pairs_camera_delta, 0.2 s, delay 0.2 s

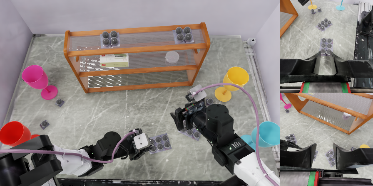R 147 60 752, -49 -51 71, 85 -47 25, 64. L 34 195 794, 90 -13 41, 31 85 -42, 35. Camera 852, -1 -44 -90

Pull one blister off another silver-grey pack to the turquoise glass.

R: rotation rx=+0.0 ry=+0.0 rz=-0.1 grip=+1 | L: position x=+2 y=+0 z=-3 rotation rx=+0.4 ry=+1.0 rz=+0.3 grip=+1
